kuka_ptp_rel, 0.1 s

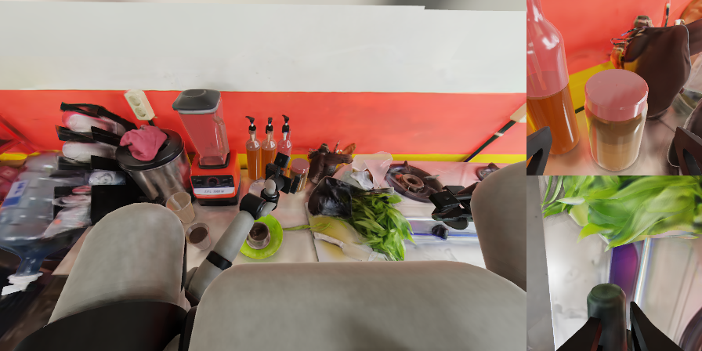R joints -28 107 -48 -99 2 -26 -49, 332 -496 180, 5 13 -99, 99 8 6, 18. L joints 12 17 -29 -123 2 25 -7, 537 -52 178, 78 -59 -21, -60 -80 1, 89. Torso joints 691. Base. Camera 66 60 636, 70 -1 -71, -1 -100 1

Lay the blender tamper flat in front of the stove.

R: PTP_REL {A1 0.54, A2 0.28, A3 -0.67, A4 0.68, A5 0.34, A6 -0.59, A7 0.14}
R: GRIP(0.0)
L: PTP_REL {A1 -0.05, A2 -0.38, A3 -0.12, A4 0.75, A5 -0.15, A6 -0.28, A7 0.00}
L: GRIP(90.0)
